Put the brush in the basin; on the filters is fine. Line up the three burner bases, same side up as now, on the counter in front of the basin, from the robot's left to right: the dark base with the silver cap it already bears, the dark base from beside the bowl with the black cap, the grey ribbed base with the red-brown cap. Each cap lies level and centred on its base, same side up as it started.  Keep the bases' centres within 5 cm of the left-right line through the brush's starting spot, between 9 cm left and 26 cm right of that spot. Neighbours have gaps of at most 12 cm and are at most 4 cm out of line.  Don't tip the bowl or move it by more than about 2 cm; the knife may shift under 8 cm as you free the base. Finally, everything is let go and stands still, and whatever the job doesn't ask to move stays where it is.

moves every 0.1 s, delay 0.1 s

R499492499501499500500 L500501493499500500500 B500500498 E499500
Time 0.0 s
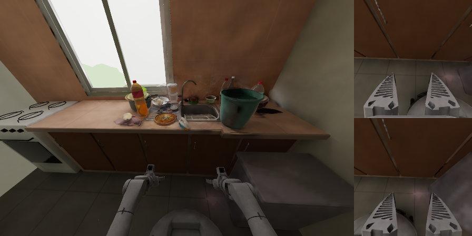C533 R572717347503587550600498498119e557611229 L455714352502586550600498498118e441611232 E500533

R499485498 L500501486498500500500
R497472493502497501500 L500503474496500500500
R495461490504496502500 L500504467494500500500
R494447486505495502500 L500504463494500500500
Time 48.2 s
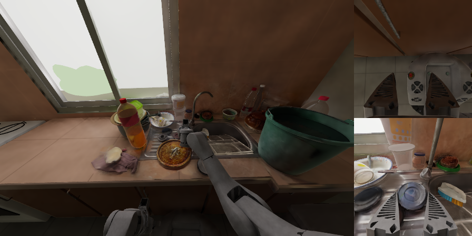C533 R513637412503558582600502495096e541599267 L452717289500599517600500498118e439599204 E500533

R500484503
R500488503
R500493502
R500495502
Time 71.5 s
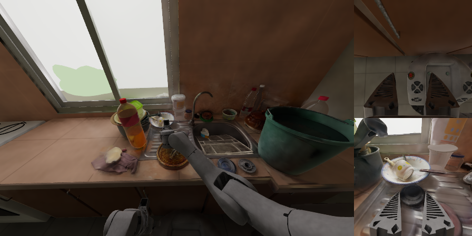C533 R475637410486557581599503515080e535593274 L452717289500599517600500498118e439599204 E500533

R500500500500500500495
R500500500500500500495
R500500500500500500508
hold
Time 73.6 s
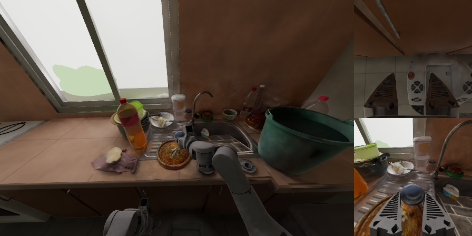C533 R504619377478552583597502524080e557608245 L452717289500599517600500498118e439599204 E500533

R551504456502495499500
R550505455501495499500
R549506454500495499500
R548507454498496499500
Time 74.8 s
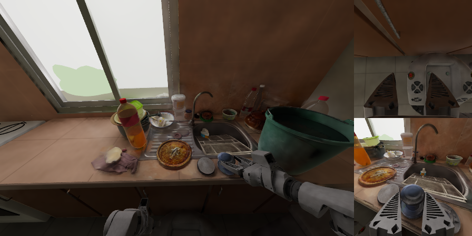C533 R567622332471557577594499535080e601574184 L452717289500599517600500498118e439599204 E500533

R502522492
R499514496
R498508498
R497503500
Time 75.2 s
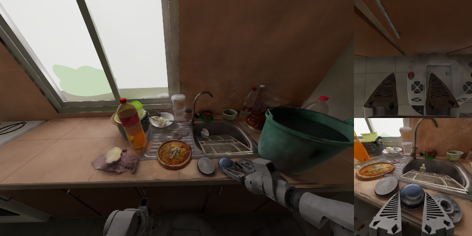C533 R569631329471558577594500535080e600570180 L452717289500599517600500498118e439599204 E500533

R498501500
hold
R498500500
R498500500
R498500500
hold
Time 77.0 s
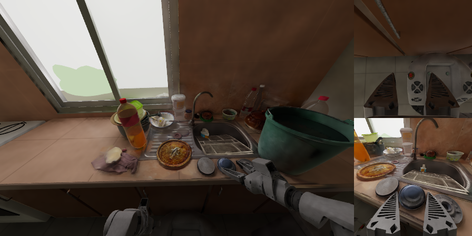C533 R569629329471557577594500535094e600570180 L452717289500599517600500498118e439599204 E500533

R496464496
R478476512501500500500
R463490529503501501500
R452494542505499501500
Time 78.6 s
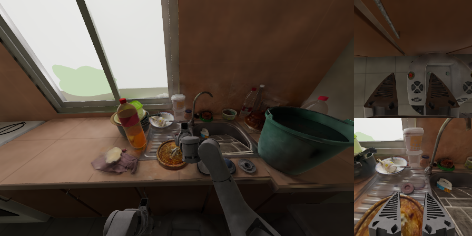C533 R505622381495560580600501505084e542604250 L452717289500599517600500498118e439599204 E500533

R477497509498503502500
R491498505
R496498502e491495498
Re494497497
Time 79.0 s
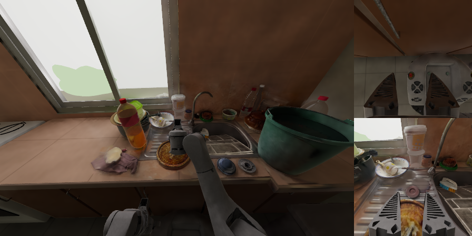C533 R498621385498561579600502501084e531599253 L452717289500599517600500498118e439599204 E500533

R498502497
R500502498
R500502499
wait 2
R500508505
R500516511
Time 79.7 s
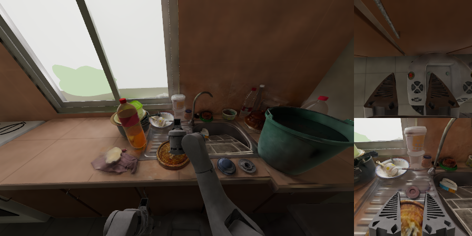C533 R497622385498562579600502501084e530598253 L452717289500599517600500498118e439599204 E500533

R501522519
R502525524e504500509
R503522522e501499507
R499518516
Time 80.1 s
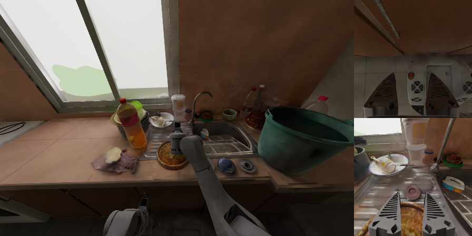C533 R497632392498562578600502501084e532599255 L452717289500599517600500498118e439599204 E500533

R500509512
R503503508
R502501506
R502501505
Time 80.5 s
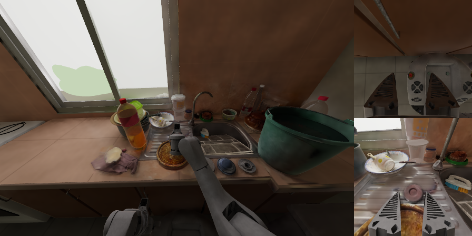C533 R497637395497562578600503501084e533599257 L452717289500599517600500498118e439599204 E500533

R502499504501500500495
R502499503500500500495
R501499502500500500495
R500499502500500500495
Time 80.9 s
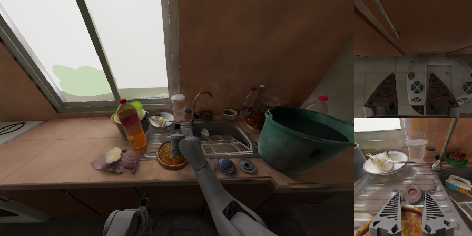C533 R497637396498562578600503501079e533599257 L452717289500599517600500498118e439599204 E500533

R500499501501500500495
R499499501501500500495
R500499501500500500495
R499500500500500500495
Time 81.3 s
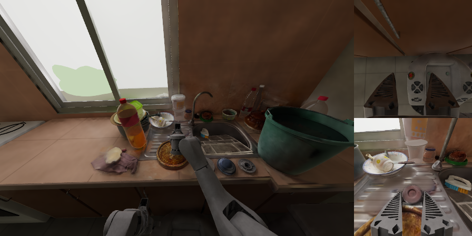C533 R498637396498562579600503501072e533599257 L452717289500599517600500498118e439599204 E500533

R499500500500500500495
R500500500500500500495
R499500500500500500495
R499499500500500500495
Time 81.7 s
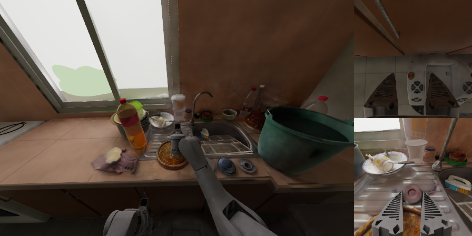C533 R498637396498562579600503501066e533599257 L452717289500599517600500498118e439599204 E500533

R500499500500500500495
R500500500500500500508
hold
hold
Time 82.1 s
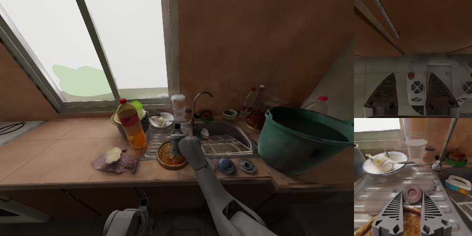C533 R497637396498562579600503501065e533599257 L452717289500599517600500498118e439599204 E500533

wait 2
R500496500
R500492501
R500490502
R501490502
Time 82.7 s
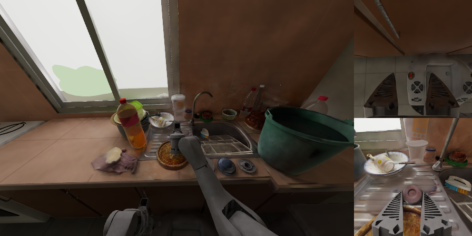C533 R497636396497562578600502501065e533599258 L452717289500599517600500498118e439599204 E500533

R502493502
R502497502
R502498501
R502499501
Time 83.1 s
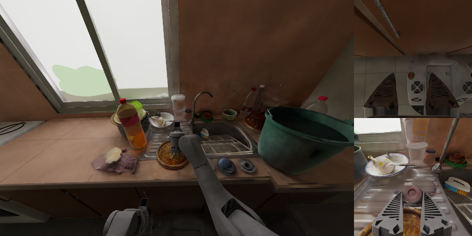C533 R497634396497562578600503501065e532598258 L452717289500599517600500498118e439599204 E500533

R502499501
R502499501
R502499501
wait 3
R500491499
R500483499501500499500
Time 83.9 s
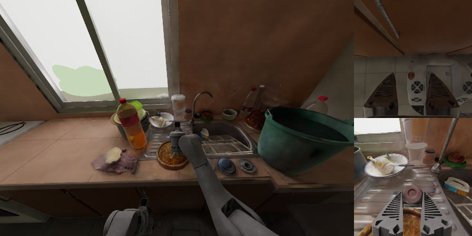C533 R497633396498562579600503501065e532598258 L452717289500599517600500498118e439599204 E500533

R500474497505499498500
R500469495508499498500
R514481482506497498500
R526492470503494499500e525518471
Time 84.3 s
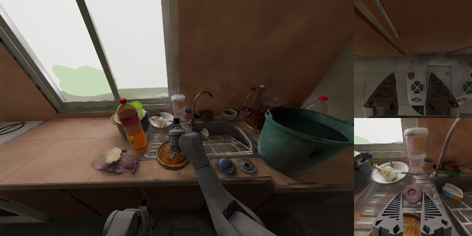C533 R498622395498556583600501502065e534599255 L452717289500599517600500498118e439599204 E500533

R535501457502490499500e540522461
R544504450502490499500
R547506447502489499500
R546506446502488499500
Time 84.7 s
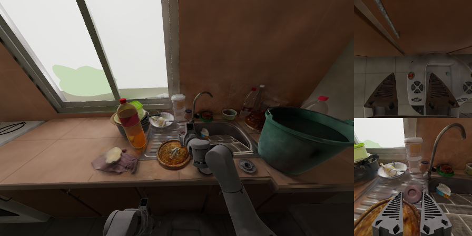C533 R510619381488552585599501513065e547606243 L452717289500599517600500498118e439599205 E500533

R548506448502488498500
R548506451502488499500
R550507454499492498500e571474445
R551509455496496498500e551470450
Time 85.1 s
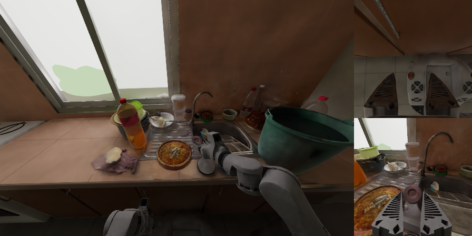C533 R534617361474548584596500529065e580605220 L452717289500599517600500498118e439599205 E500533

R552508461495499498500
R553510464494500498500
R555509468493500499500
R555508470493500499500
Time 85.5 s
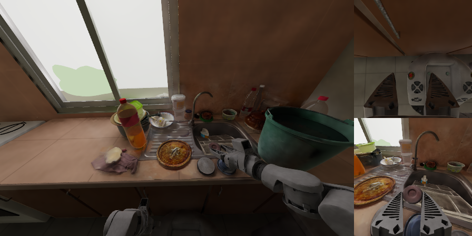C533 R555618349475552582595499530065e593595204 L452717289500599517600500498118e439599205 E500533

R557508472494500499500
R558509473494500499500e513469470
R555509474495501500500
R551507476495501500500
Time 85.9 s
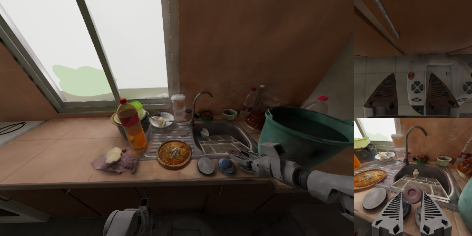C533 R582618337476558578596499529065e600583191 L452717289500599517600500498118e439599205 E500533

R538516480496501499500
R524524485
R511525488
R504524491
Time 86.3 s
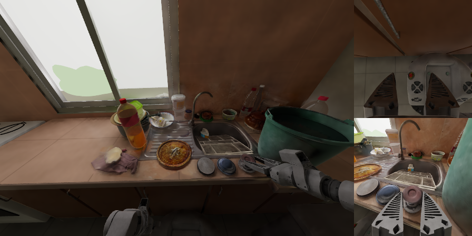C533 R596622331478561576596499529065e600576185 L452717289500599517600500498118e439599204 E500533

R500517495
R500511497
R499507498
R499505497
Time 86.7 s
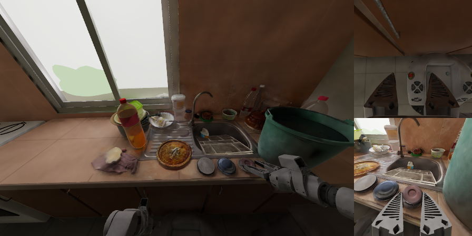C533 R597629329478561576596499528065e599575183 L452717289500599517600500498118e439599204 E500533

R499503498
R499503498
R499503498
R499503498
R499503498
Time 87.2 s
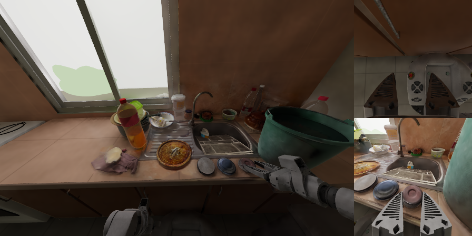C533 R597629329478561576596500528065e598575183 L452717289500599517600500498118e439599204 E500533

R499502499
hold
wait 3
R500502500
R500502500499500500516
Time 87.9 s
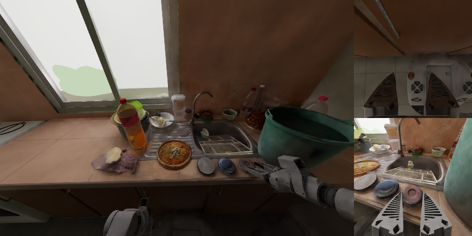C533 R597630329478561576596500529065e598575183 L452717289500599517600500498118e439599204 E500533

R500501500499500500516
R500499501500500500510
R501498502
R501498502
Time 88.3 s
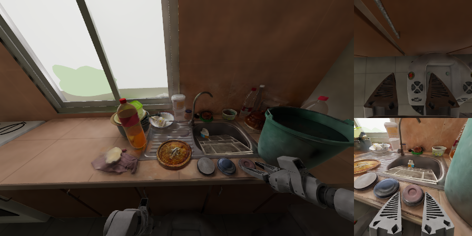C533 R596631329477562575596500529080e599575183 L452717289500599517600500498118e439599204 E500533

R501498501
R500498501
R501493498
R502487494
R503481486
R504476482
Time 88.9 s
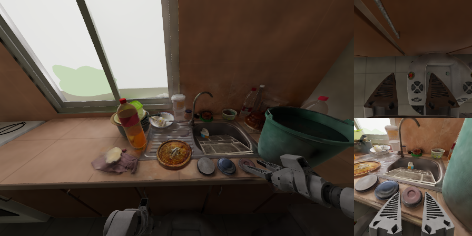C533 R597627329478561576596499529080e599574182 L452717289500599517600500498118e439599204 E500533

R503475480
R502476480
R502483484
R501490488
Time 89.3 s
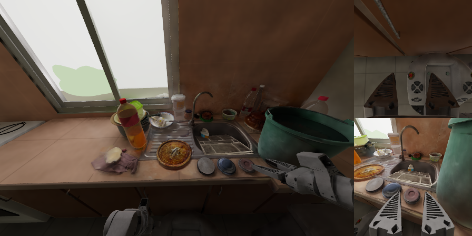C533 R599615322478561576596499529080e597569178 L452717289500599517600500498118e439599204 E500533

R500496493
R499501496
R499502498
R499501498
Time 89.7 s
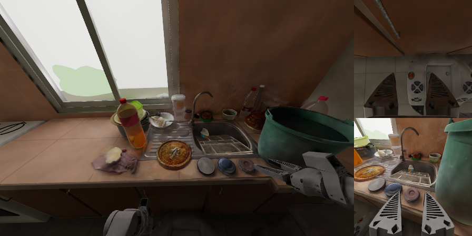C533 R600612320478561576596499529080e597568176 L452717289500599517600500498118e439599204 E500533

R499501498
R499501498
R499501498
hold
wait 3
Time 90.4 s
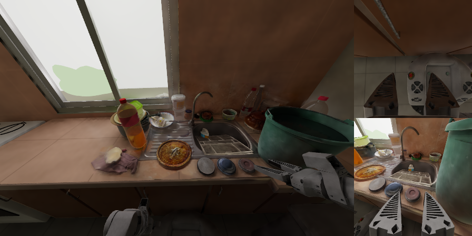C533 R599613319478562576596500529080e596568176 L452717289500599517600500498118e439599204 E500533

hold
hold
hold
hold
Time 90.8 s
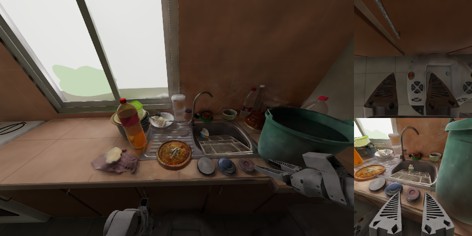C533 R599613319478562576596500529080e596568176 L452717289500599517600500498118e439599204 E500533

hold
hold
hold
hold
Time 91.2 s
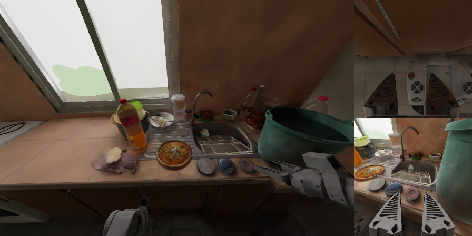C533 R599613319478562576596500529080e596568176 L452717289500599517600500498118e439599204 E500533

done
